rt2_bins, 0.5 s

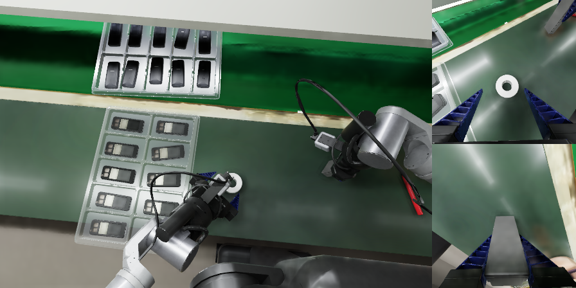R 305 -110 76, -2 -4 -100, 86 -52 0, 51. L 223 229 66, 60 -46 -66, -61 -79 -1, 94. Camera 126 251 876, 26 2 -96, 9 -100 0

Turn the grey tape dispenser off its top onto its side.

0 128 128 122 115 137 132 230 117 128 125 128 129 122 23
